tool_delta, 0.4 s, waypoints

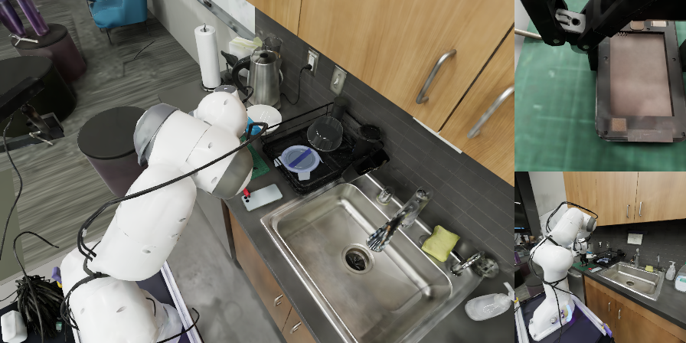R -99 893 746, 1 100 -2, -56 2 83, 74. Camera 909, 0 79 61, 100 0 0

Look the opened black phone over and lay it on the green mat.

R498517511498500504460
